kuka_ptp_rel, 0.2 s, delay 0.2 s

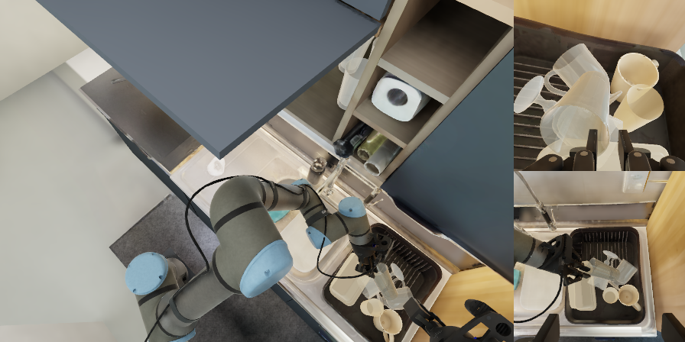R joints -73 -55 -112 -78 84 15, 375 -315 612, 46 2 -89, 0 -100 -1, 88. L joints -109 -131 -100 -31 50 60, 510 -246 199, -13 -66 -74, -98 -5 21, 21. Camera 133 -41 1290, 32 30 -90, 68 -73 0

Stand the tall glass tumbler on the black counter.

L: PTP_REL {A1 -0.38, A2 -0.76, A3 0.30, A4 0.78, A5 0.06, A6 -0.50}
L: GRIP(21.7)
